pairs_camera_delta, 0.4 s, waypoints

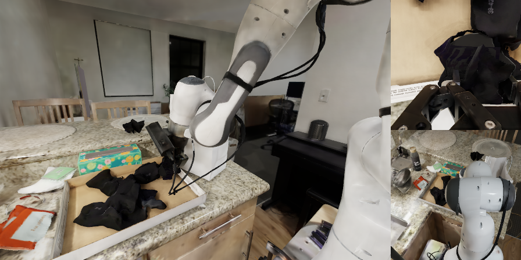R -93 130 635, -25 78 57, -54 -60 59, 54. Camera 401, 4 -95 -30

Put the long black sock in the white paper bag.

position x=+6 y=-10 z=-7 rotation rx=-1.0 ry=-0.8 rz=-2.6 grip=-40
